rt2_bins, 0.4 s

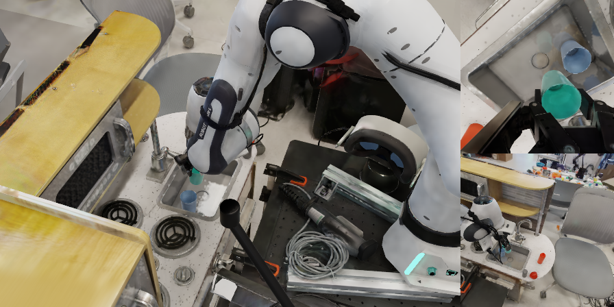R 573 -129 77, 18 -11 -98, 56 83 1, 49. Camera 174 659 1043, 25 -65 -72, -93 -36 0

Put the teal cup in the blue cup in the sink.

0 131 153 119 126 126 123 229
